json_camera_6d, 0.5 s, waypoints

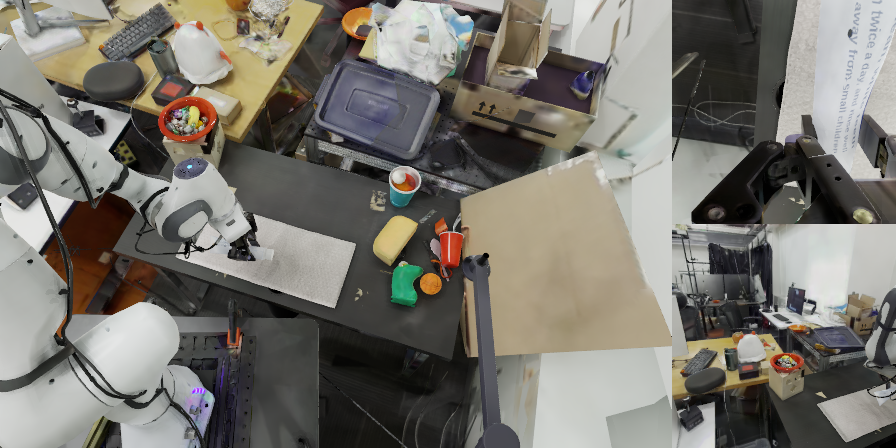R -224 73 1167, 22 56 80, 18 -83 53, 34. Camera 1213, 0 -46 -89
{"arm": {"position": [-0.224, 0.073, 1.167], "rotation": [-0.958, -0.031, 0.286, 0.184, -0.830, 0.526], "gripper": 0.034}}

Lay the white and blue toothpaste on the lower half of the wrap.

{"arm": {"position": [-0.309, 0.051, 1.214], "rotation": [-0.926, -0.124, 0.355, 0.301, -0.812, 0.501], "gripper": 0.000}}
